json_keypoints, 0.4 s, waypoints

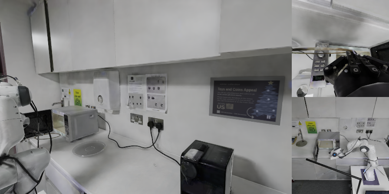R 645 -262 105, 21 -78 -59, 96 29 -4, 6. Camera -760 80 555, 63 -77 -13, -78 -63 -1
{"arm": {"points": [620.2, -168.5, 175.2, 632.7, -266.1, 105.2, 657.9, -258.5, 104.1]}}

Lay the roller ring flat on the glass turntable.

{"arm": {"points": [562.9, -173.3, 180.6, 575.6, -271.6, 112.2, 595.0, -267.0, 112.1]}}
